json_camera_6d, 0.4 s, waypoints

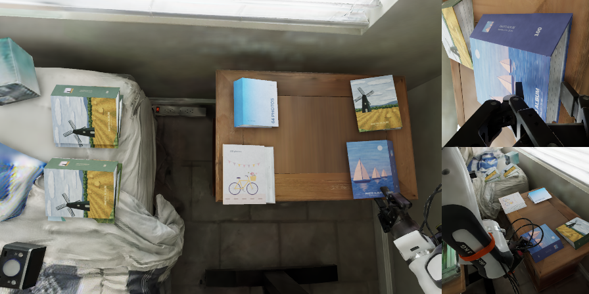R 495 148 913, -11 -65 75, -1 75 66, 46. Camera 876, 8 -16 -98
{"arm": {"position": [0.495, 0.148, 0.913], "rotation": [0.993, -0.069, 0.091, -0.008, 0.753, 0.658], "gripper": 0.046}}

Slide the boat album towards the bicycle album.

{"arm": {"position": [0.496, 0.148, 0.910], "rotation": [0.994, -0.072, 0.088, -0.004, 0.751, 0.660], "gripper": 0.046}}
